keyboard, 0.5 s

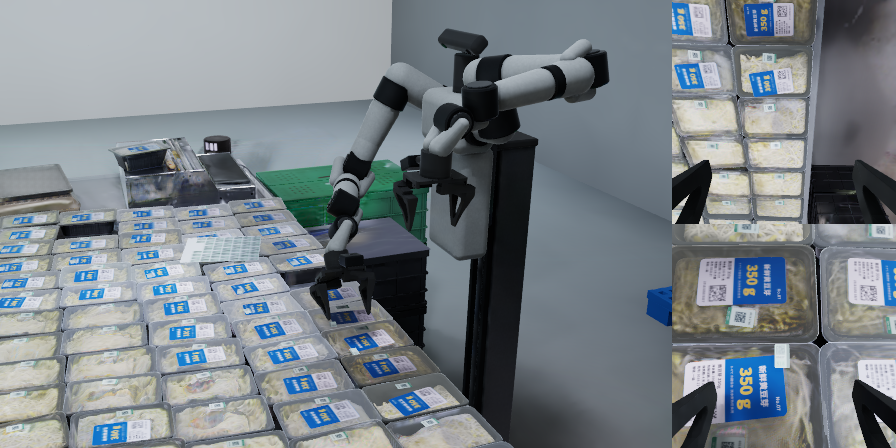R 27 748 1494, 20 76 -61, -94 -2 -34, 89. L 176 481 1327, -3 100 -1, 94 3 34, 89. Camera 878, 0 34 94, 100 0 0

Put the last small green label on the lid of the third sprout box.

esc
